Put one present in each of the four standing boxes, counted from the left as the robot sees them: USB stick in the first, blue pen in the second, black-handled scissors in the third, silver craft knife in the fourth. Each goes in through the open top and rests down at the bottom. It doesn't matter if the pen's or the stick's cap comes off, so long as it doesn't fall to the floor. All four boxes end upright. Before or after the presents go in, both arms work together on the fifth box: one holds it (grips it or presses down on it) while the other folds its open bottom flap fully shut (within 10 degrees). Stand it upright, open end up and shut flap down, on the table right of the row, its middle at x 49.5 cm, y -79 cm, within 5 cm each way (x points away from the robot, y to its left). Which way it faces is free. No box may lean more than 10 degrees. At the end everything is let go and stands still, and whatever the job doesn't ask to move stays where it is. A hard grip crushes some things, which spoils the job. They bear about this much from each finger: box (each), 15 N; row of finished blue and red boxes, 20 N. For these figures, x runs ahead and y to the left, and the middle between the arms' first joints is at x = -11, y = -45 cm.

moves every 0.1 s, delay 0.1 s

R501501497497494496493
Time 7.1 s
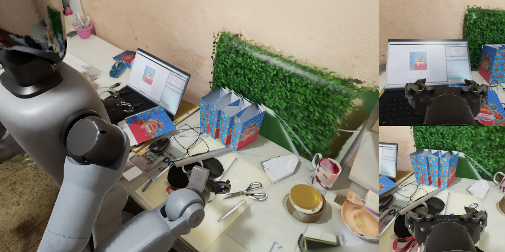C546 R521707392534558574591500459103e427660277 L441709498573528563565499424104e324685385

R501502495493489491493
R503505490488484486482
R501505489487480484486e533468478
R502505488486478483478e534467480
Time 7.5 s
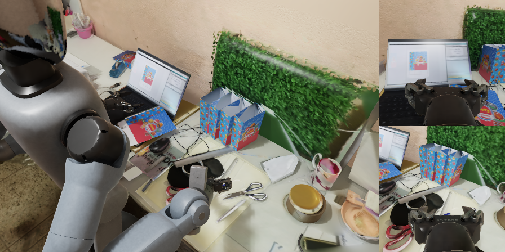C546 R522707389528562573596478482086e435653272 L441709498573528563565499424104e324685385

R502506487485478483485
R503505488486478483479
R502506488486479483485
R502507488486479483481
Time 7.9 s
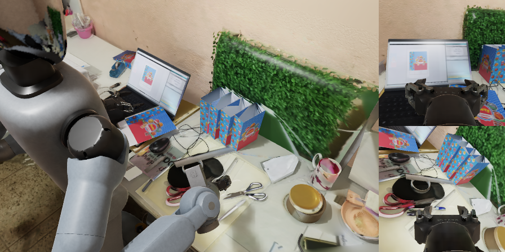C546 R523709385523571567587454519062e447642267 L441709498573528563565499424104e324685385

R501506489486478483487
R502507489486478483484
R502508489486478484490
R501509490486478484488
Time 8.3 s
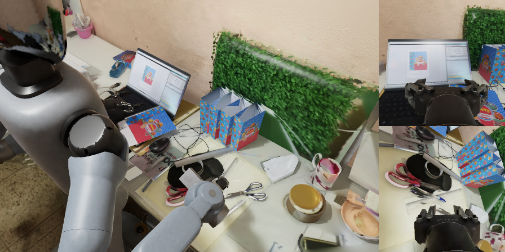C546 R524712380521578559561442554043e455634265 L441709498573528563565499424104e324685385

R501509490487479483492
R500510490487478483491
R500511490486478483494
R501512491486478483495
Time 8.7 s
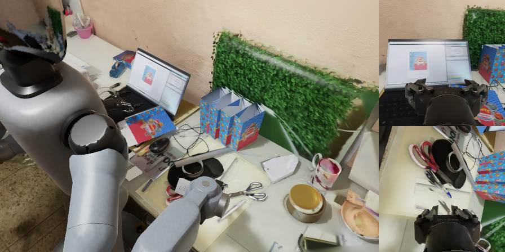C546 R526716375526583549524445580032e461627264 L441709498573528563565499424104e324685385

R499514492487478484500
R499515491487478484500
R498516490486479484500
R498517490486479485500
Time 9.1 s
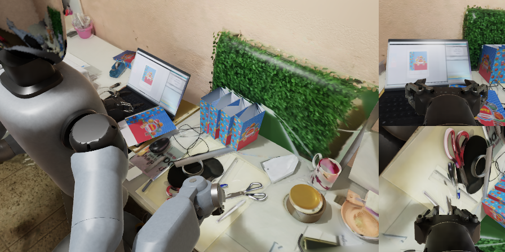C546 R527722371533585541483462591030e467622265 L441709498573528563565499424104e324685385

R498516491487478485500
R499517489486478484500
R499518488486479484500
R499515491489483487500
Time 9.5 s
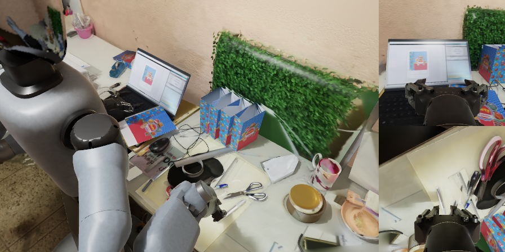C546 R529728367542583536448490585030e475617266 L441709498573528563565499424104e324685385

R498512492491487491500
R498507494495493496500
R498504497e497502499
Re496503498
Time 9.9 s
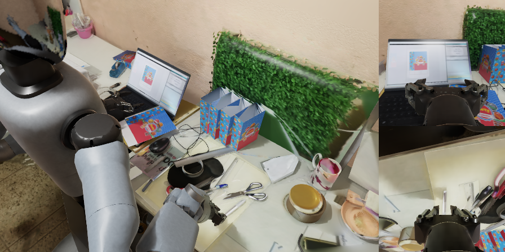C546 R528731365544582535438500578030e479615268 L441709498573528563565499424104e324685385

hold
hold
hold
R500502499
R499504499
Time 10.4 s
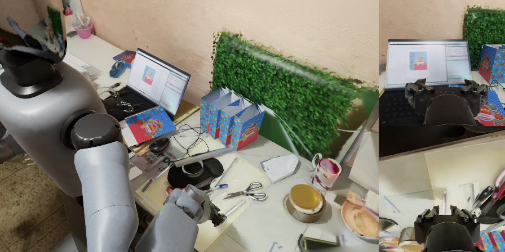C546 R528731365544583535438500578030e478615268 L441709498573528563565499424104e324685385

R498504499
R498505499
R498505499
R499504499e498505499
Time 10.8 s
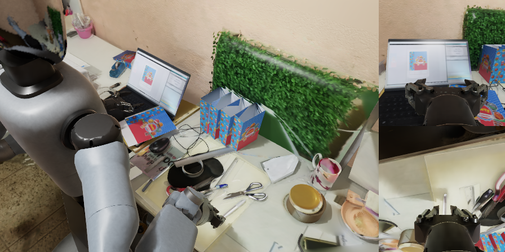C546 R527733364544583535438500578030e479616268 L441709498573528563565499424104e324685385

R499504499e497505499
R498506498
R498505499
R499504499501501499500
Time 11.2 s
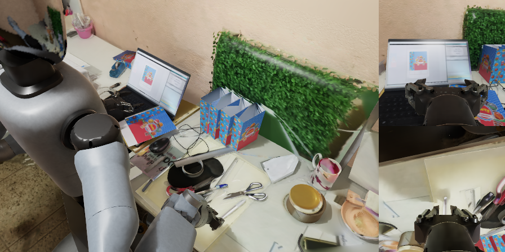C546 R526735364544583535438500578030e479617268 L441709498573528563565499424104e324685385

R499504499
R498505499
R499505500
R499505499
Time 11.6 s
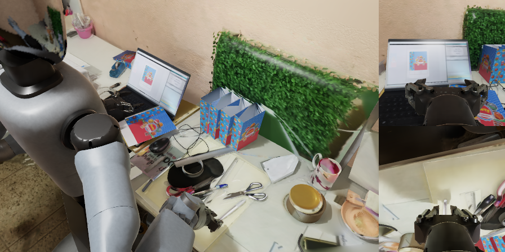C546 R525737363545582535439500579030e480617268 L441709498573528563565499424104e324685385

R499504498
R500504500
R500505501
R500505501
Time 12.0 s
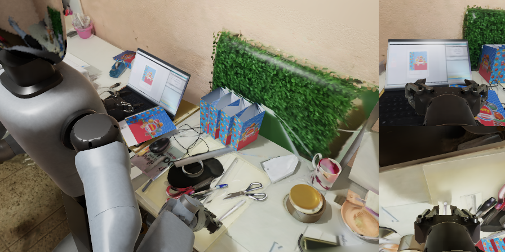C546 R525739363545582535439500579030e481618269 L441709498573528563565499424104e324685385

R501505500
R501505501
R500500500
R500500500
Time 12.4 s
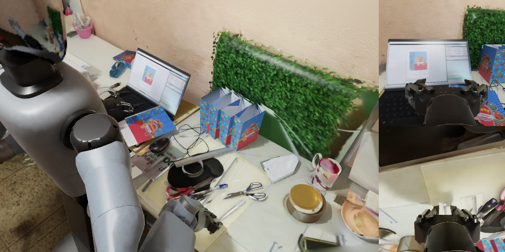C546 R525740363546581536439500579030e482619269 L441709498573528563565499424104e324685385

hold
hold
R499500500500500500471
R499500500500500500471
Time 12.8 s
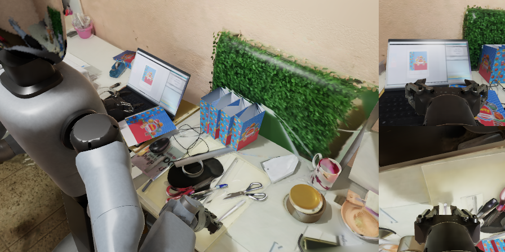C546 R525740363546582535439500579019e482619269 L441709498573528563565499424104e324685385

R500500501500500500482
R500500501500500500493
R500500501501500500493
R500500500500500500493
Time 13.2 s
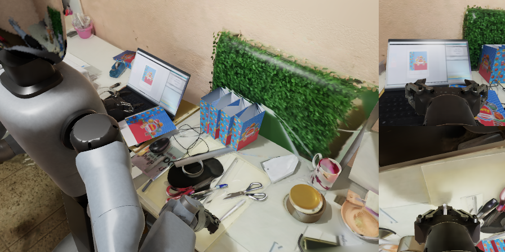C546 R525740364545582536439500579009e483619269 L441709498573528563565499424104e324685385

hold
hold
hold
hold
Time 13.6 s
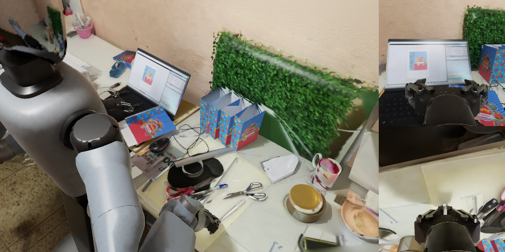C546 R525740363546582535439500579009e481618269 L441709498573528563565499424104e324685385

R502489502
R505478504
R508463511502503502493
R510454517503506504493
R512445529506511508493
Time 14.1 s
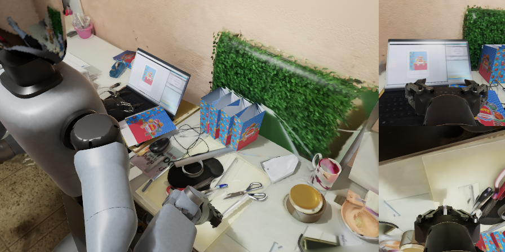C546 R528728366544583534443497582009e478619268 L441709498573528563565499424104e324685385

R513442538508517512493
R517438545510519512493
R517438546510518512493
R518437545510519512493
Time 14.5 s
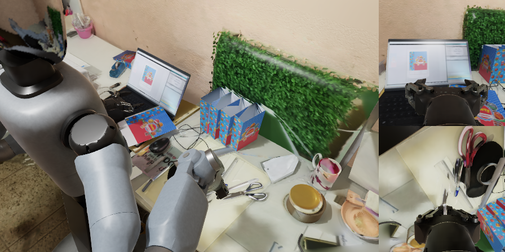C546 R531706382534588533471476593009e484625271 L441709498573528563565499424104e324685385

R520438543509520512493
R520441542509520513493
R520444542509520514493
R520450544507520516493
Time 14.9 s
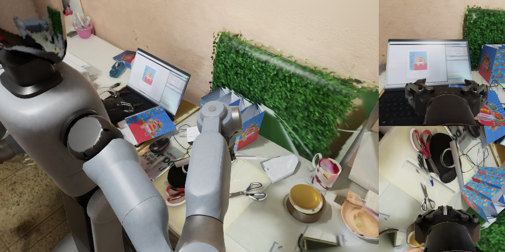C546 R536682399524590536506462592009e505623284 L441709498573528563565499424104e324685385

R521454546506519517493
R521462548506518518493
R521468549506518520493
R522475552505517522493
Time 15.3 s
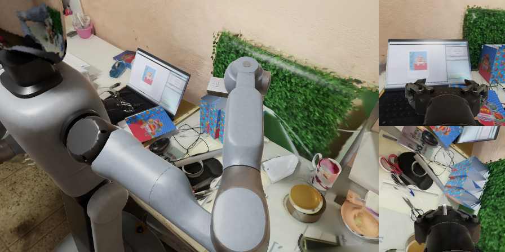C546 R541667419507592540540461583009e522611302 L441709498573528563565499424104e324685385

R523480554504516523493
R523489555503515525493
R524493557503514526493
R525496557502514526493
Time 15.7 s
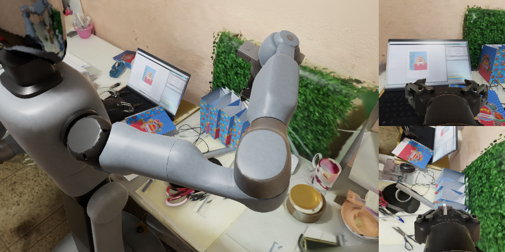C546 R547660443481587546567477571009e531603324 L441709498573528563565499424104e324685385

R524496558503514526493
R521498548502511521493e508498554
R519500535501509516493e504499544
R514500517501506508493
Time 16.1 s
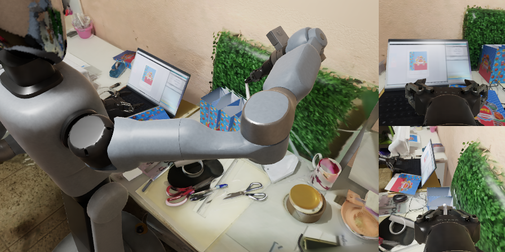C546 R553658464462576553580498560009e535602343 L441709498573528563565499424104e324685385

R508502504500503502493
R503502499
hold
hold
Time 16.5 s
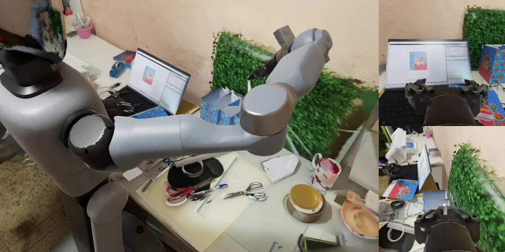C546 R555658465462575554581500558009e536602347 L441709498573528563565499424104e324685385

R501509499
R501517498
R501530497
R502539496
R502547494
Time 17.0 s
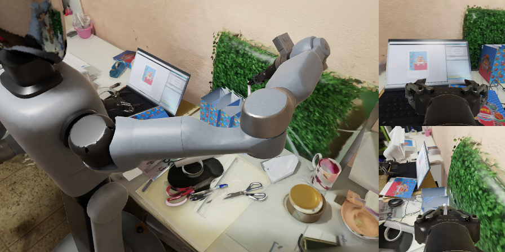C546 R556668464462575554582499558009e536606347 L441709498573528563565499424104e324685385

R502549494
R502547494
R502545494
R502540495
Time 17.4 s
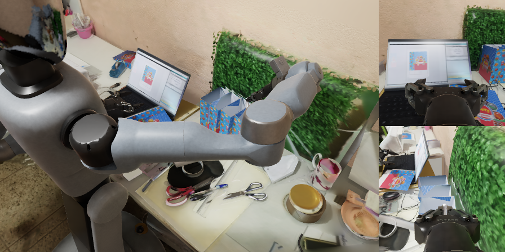C546 R557687462462575554582499558009e537612348 L441709498573528563565499424104e324685385

R502536496
R501528498e500507508
R501524498500499501493
R501517498
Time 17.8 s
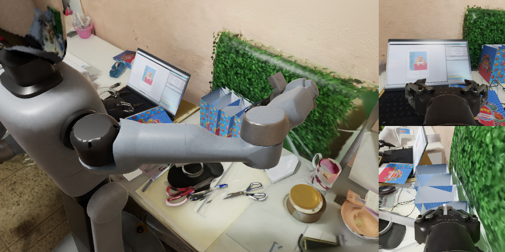C546 R557699461461575554581500558009e537616349 L441709498573528563565499424104e324685385

R501513498
R501507499
R500504500
R500502501500500500518
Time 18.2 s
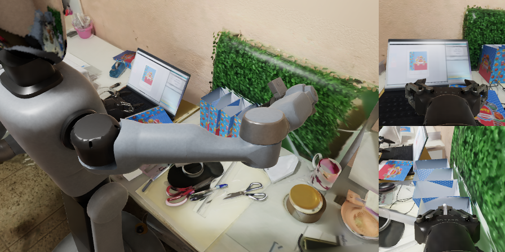C546 R558702461461575554581500558009e537617350 L441709498573528563565499424104e324685385

R499501501500500500518
R499501500500500500515
R499501500500500500505
hold
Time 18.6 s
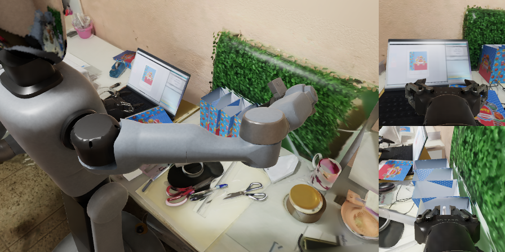C546 R558702461461575554581500558025e537617350 L441709498573528563565499424104e324685385

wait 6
R503491496
R506482492
R510471487500500499500
R510466484500499498500
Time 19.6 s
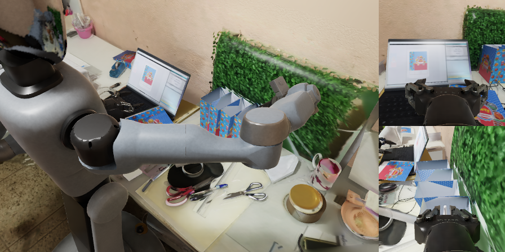C546 R559697458461575553581501558025e537615347 L441709498573528563565499424104e324685385

R504473475499495494500
R498482467497492491500
R486494455495488487505
R479502447495485483505
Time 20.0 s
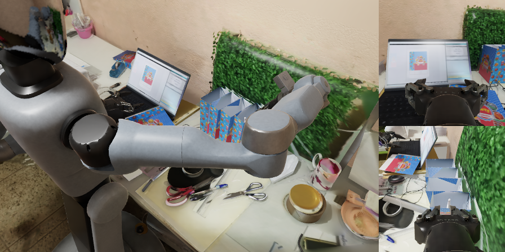C546 R560691443467583545575494566027e535610335 L441709498573528563565499424104e324685385

R473507443494483481507
R471509444493481481505
R472512450493481481506
R474516453494481480500
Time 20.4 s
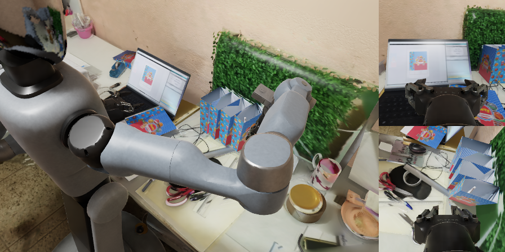C546 R552696419484594529553483583034e529608316 L441709498573528563565499424104e324685385

R477520459494481480500
R479523464493481481500
R481528471493481481500
R484531475493482480500
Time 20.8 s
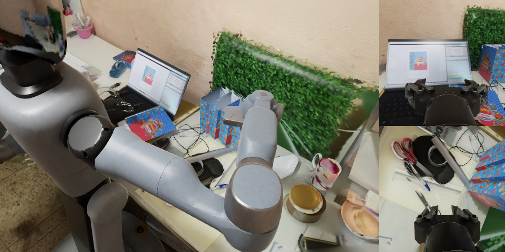C546 R547706402508598518523481595036e524612304 L441709498573528563565499424104e324685385

R485535477492482481500
R485538480492482481500
R487539480492482481500
R485540480491481481500
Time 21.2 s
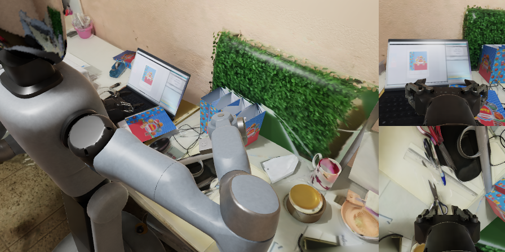C546 R544721393535593512493490599036e523614303 L441709498573528563565499424104e324685385

R488532483493485485500
R488526486495489489500
R495513493497494494500e508497514
R495506497e504496508
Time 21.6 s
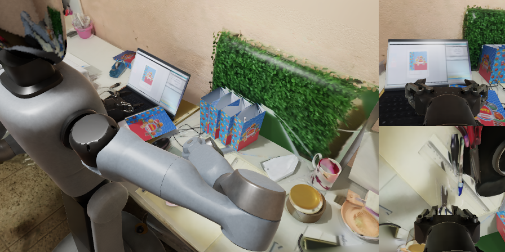C546 R540732387548587511476501597036e526614307 L441709498573528563565499424104e324685385

R502497504
R502498502
R502498502
R502498502
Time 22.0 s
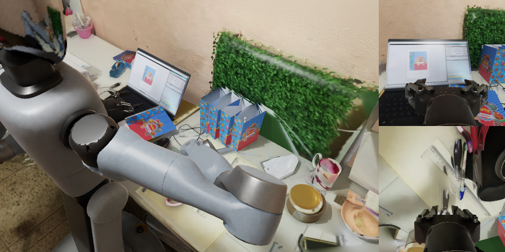C546 R540732388548587511476501597036e527614309 L441709498573528563565499424104e324685385

hold
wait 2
R499502501
R498505500
R497507499
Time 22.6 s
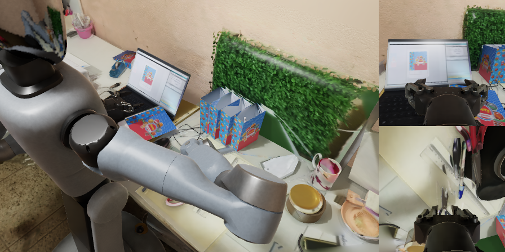C546 R540732388549587512476500597036e527614310 L441709498573528563565499424104e324685385

R497508498
R497508498
R497508497
R497508498
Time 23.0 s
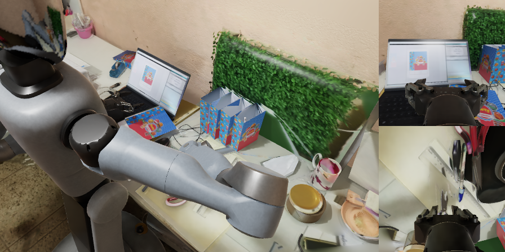C546 R539734388549587512476500597036e528614312 L441709498573528563565499424104e324685385

R497507498
R497507498
R496508498
R496508498e500505500
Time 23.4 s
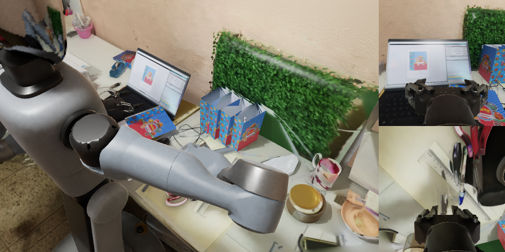C546 R538737388549587512476500597036e529615314 L441709498573528563565499424104e324685385

R497508498500500501500e500505499
R498507497
R499507497
R499507498
